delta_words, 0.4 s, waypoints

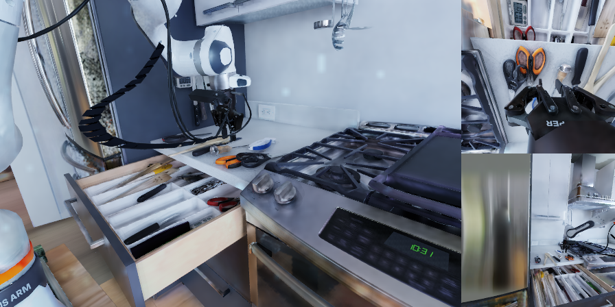R -21 240 852, 3 100 8, -69 -4 73, 40. Camera 318, -2 34 94, 100 6 0

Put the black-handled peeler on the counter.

R left 125 down 11 near 123 tipnear 4 cw 2 tipleft 1 close 1
